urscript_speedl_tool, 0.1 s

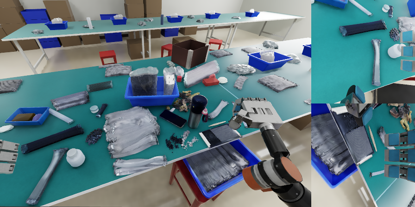R 387 490 433, 5 99 15, -67 14 -73, 41, tips -99 -62 138, -102 -116 138, -77 -133 135, -51 -149 132. L -567 460 164, -18 94 30, 73 -7 68, 101, tips -103 47 144, -131 166 143, -104 184 141, -72 195 139. Base. Head 0 41. Camera 652, 0 66 75, 100 -1 0

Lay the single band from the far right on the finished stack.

speedl(in_tool([0.000, 0.000, 0.000, 0.00, 0.00, 0.00]), a=5) # right
rq_move(178) # right
set_thumb([0.000, 0.000, 0.000]) # right
set_index([0.000, 0.000, 0.000]) # right
set_middle([0.000, 0.000, 0.000]) # right
set_ring([0.000, 0.000, 0.000]) # right
speedl(in_tool([0.000, 0.000, 0.000, 0.00, 0.00, 0.00]), a=5) # left
rq_move(75) # left
set_thumb([0.000, 0.000, 0.000]) # left
set_index([0.000, 0.000, 0.000]) # left
set_middle([0.000, 0.000, 0.000]) # left
set_ring([0.000, 0.000, 0.000]) # left
set_base([-0.010, 0.027, 0.10])
set_head([0.00, 0.00])
